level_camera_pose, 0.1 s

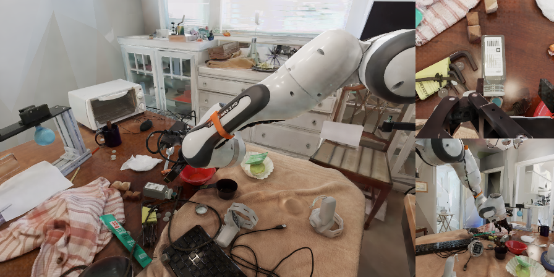R -137 522 624, -57 80 16, 29 2 96, 69. Camera 625, 0 51 86, 100 1 0
R466631406443580516529502596069

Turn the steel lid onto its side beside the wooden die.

R453636406432571519528500596068
